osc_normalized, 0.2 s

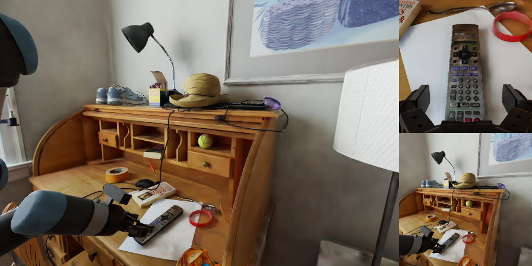R 420 -359 61, 79 -5 -61, -7 -100 0, 76. Camera 124 -753 444, 83 52 -18, 53 -85 1

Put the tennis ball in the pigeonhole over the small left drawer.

[0.111, -0.099, 0.095, -0.034, -0.060, -0.051, -0.78]
